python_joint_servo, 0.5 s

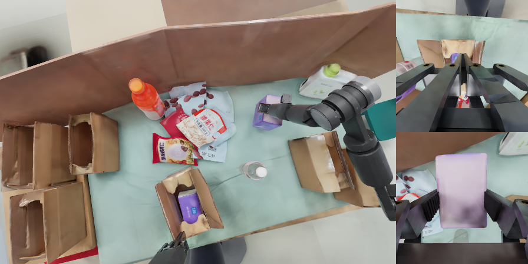R joints -42 62 60 -84 32 106 49, 608 -393 169, 23 -13 -96, -48 -88 0, 59. L joints 24 93 138 97 -65 -120 -85, 299 18 219, 1 -21 -98, -8 97 -21, 0. Camera 526 -94 868, 11 -4 -99, -27 -96 0
right.servo_j([-0.737, 1.082, 1.054, -1.466, 0.560, 1.847, 0.862])
right.gripper.move(0.059)
left.servo_j([0.423, 1.623, 2.412, 1.692, -1.135, -2.088, -1.489])
left.gripper.move(0.000)

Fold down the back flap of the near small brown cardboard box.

right.servo_j([-0.701, 1.080, 1.053, -1.502, 0.593, 1.894, 0.822])
right.gripper.move(0.052)
left.servo_j([0.424, 1.558, 2.374, 1.749, -1.177, -2.121, -1.484])
